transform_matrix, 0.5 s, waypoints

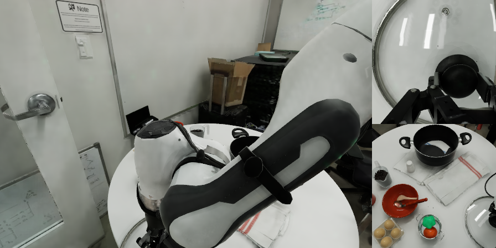R 657 319 47, 0 0 -100, 4 100 0, 47. Camera 454 509 533, 51 -73 -46, -81 -58 1
matrix: -0.999 0.043 -0.001 0.657 0.043 0.999 0.001 0.319 0.001 0.001 -1.000 0.047; gripper: 0.047

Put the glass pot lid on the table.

matrix: -0.999 0.047 0.001 0.660 0.047 0.999 0.005 0.318 -0.001 0.005 -1.000 0.047; gripper: 0.067
